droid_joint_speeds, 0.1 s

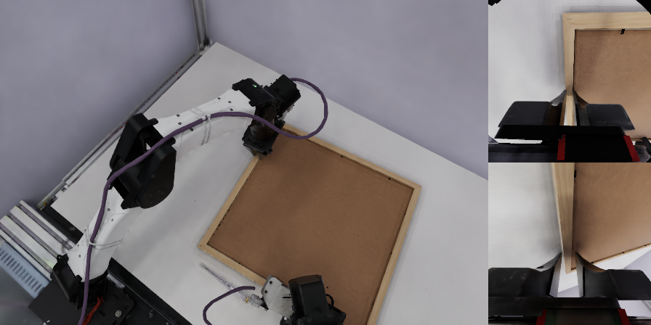R joints 45 91 46 -30 11 -50, 238 -144 20, 31 6 -95, 95 6 31, 30. L joints -14 140 123 -58 -5 -18, 492 187 27, 27 2 -96, 8 -100 0, 15. Camera 137 -6 756, 37 26 -89, 57 -82 0

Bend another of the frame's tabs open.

[-0.24, 0.45, 0.55, -0.61, -0.42, -0.20, 0.64, 0.00, 0.00, 0.01, -0.02, 0.00, 0.00, 1.00]
